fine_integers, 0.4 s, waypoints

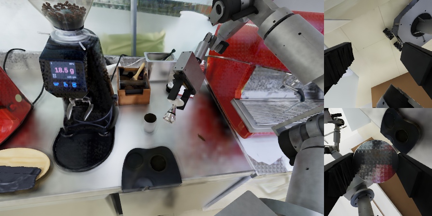R 509 -307 213, -52 71 -48, -15 -62 -77, 57. L 462 433 93, -20 -5 -98, -68 -72 17, 72. Base. Head -30 48. Camera 210 -25 574, 57 -42 -71, -48 -87 14
50937,-30698,21263,-21392,-1326,6899,5729,46168,43311,9310,27943,-11268,-2524,7195,0,0,0,-5223,8356

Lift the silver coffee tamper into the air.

45767,-28225,33170,-14858,-5857,6183,1568,46170,43306,9314,27953,-11273,-2497,7199,0,1,3,-5212,8371
